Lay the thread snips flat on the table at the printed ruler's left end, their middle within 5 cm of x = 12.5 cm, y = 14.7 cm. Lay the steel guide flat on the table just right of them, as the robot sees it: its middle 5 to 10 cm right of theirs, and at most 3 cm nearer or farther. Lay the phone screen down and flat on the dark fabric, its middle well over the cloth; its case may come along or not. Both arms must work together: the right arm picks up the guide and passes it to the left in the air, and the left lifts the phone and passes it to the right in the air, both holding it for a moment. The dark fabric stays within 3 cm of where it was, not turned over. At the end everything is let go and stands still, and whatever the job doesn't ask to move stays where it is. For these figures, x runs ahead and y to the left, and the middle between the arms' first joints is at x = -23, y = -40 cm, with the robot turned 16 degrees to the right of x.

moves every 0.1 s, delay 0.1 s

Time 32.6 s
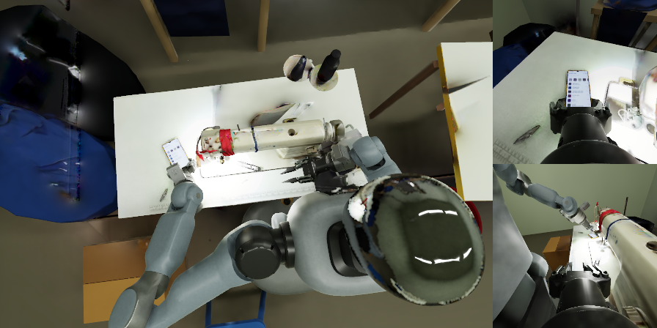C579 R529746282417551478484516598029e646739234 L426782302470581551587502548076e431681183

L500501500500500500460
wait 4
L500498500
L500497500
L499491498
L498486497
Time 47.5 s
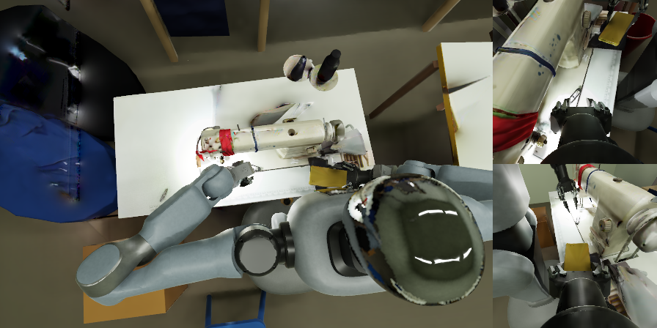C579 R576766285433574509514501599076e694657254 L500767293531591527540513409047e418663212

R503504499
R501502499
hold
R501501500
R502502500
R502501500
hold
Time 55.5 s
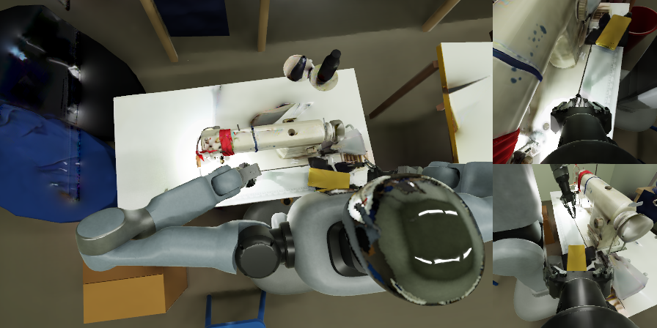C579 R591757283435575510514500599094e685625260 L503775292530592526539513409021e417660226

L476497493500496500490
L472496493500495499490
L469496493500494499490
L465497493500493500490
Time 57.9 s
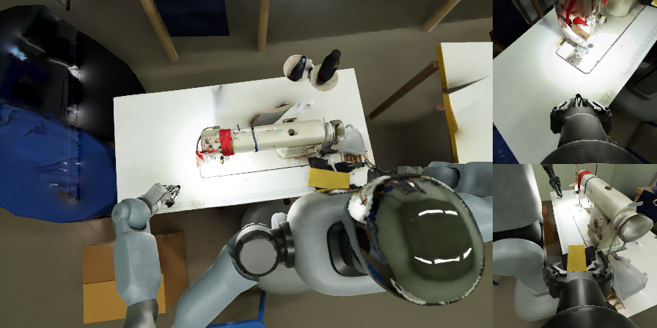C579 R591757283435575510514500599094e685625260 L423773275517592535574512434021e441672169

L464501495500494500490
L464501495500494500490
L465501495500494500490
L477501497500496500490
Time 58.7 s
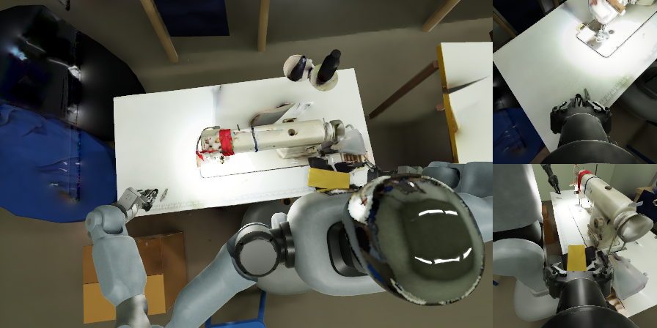C579 R591757283435575510514500599094e685625260 L402775271512592537581512442021e438673172

L491508500
L493508499
L494506500
L496506500501499500490
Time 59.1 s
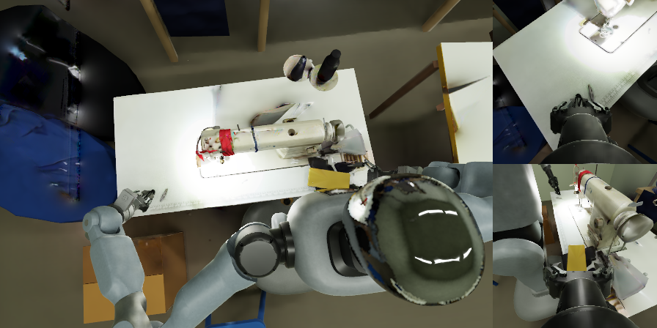C579 R591757283435575510514500599094e685625260 L399778271513592536581512442021e437675174

L498503501
L498504500
L497505500
L497505500
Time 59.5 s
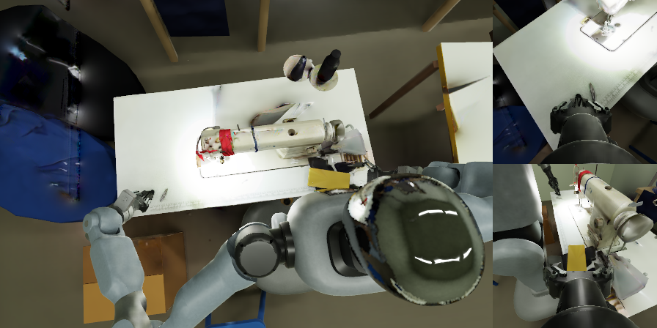C579 R591757283435575510514500599094e685625260 L398780271512592537581513443021e437675174

L499502501500500499514
L500501501500500499514
L500501501500500500512
hold
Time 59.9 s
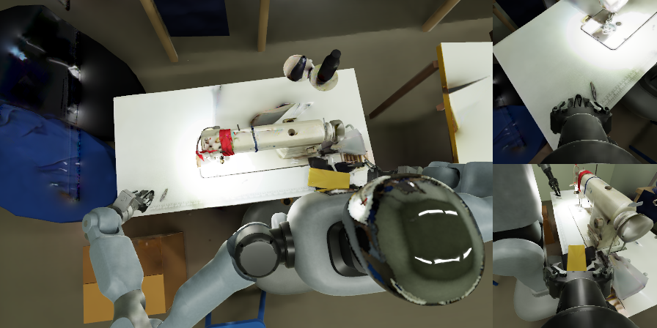C579 R591757283435575510514500599094e685625260 L397780271512592537581512443032e436675175

hold
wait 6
L500496498500500500508
L499493497500500500508
L496485491500499500506
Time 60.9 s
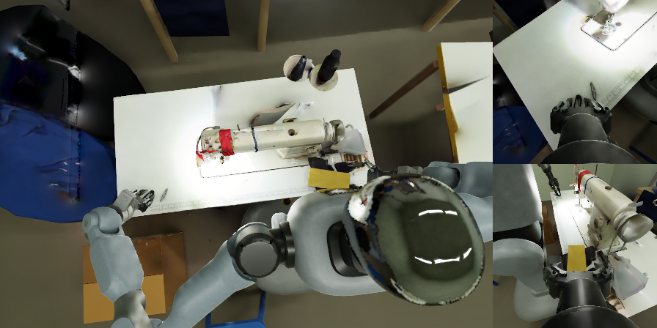C579 R591757283435575510514500599094e685625260 L397780271512592538581513443037e437675174

L493480485
L488475476
L484473471
L481474468
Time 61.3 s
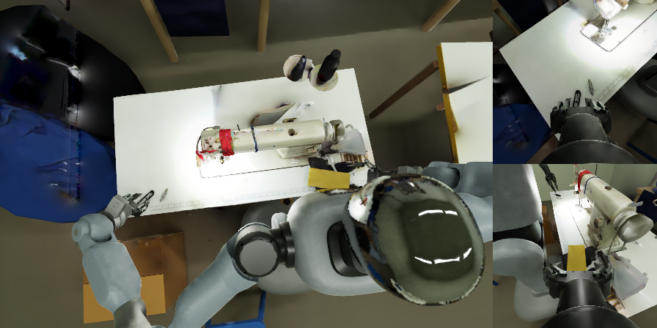C579 R591757283435575510514500599094e685625260 L394770263513592538581512443041e440673170

L479477468
L484484475
L488489482
L495494491e500491499
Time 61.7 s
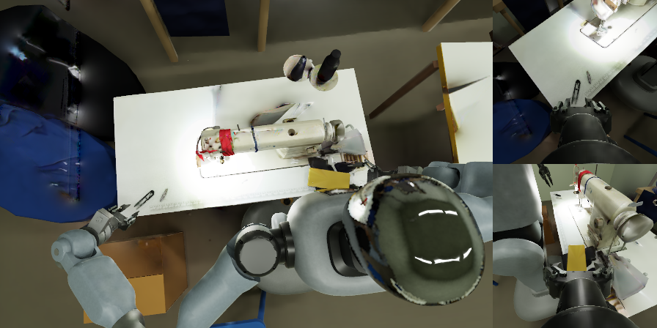C579 R591757283435575510514500599094e685625260 L388763255512592538581513443041e443671167

L497498495e499492500
L499500497
hold
hold
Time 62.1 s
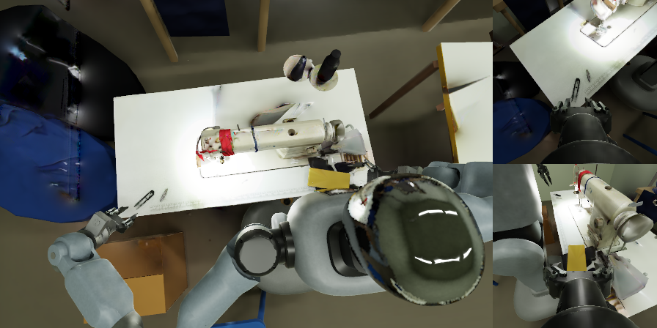C579 R591757283435575510514500599094e685625260 L387762253512592537581512443041e443669166

hold
hold
hold
hold
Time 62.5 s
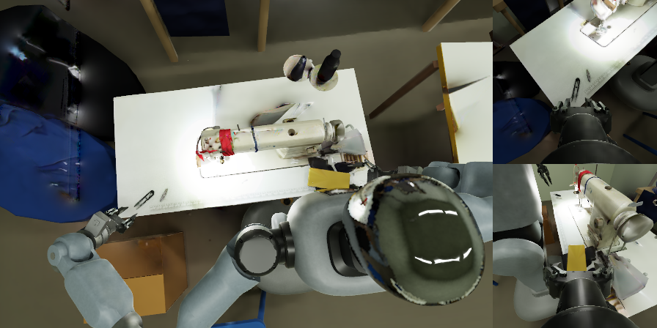C579 R591757283435575510514500599094e685625260 L387762253512592537581512443041e443669166

hold
hold
hold
hold
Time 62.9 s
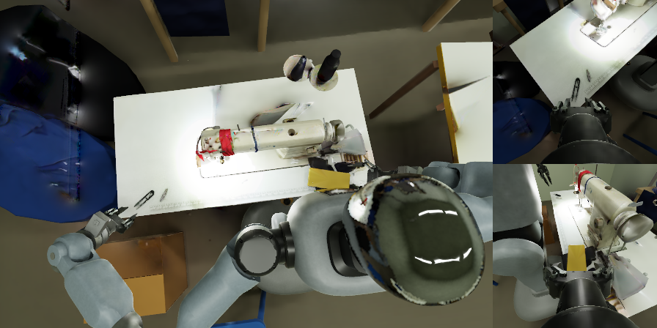C579 R591757283435575510514500599094e685625260 L387762253512592538581512443041e443669166

hold
hold
hold
hold
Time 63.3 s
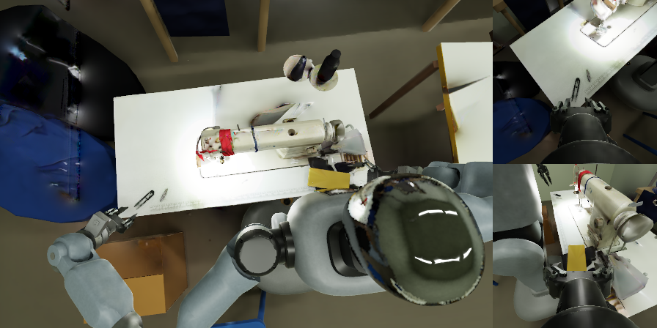C579 R591757283435575510514500599094e685625260 L387762253512592538581512443041e443669166

done
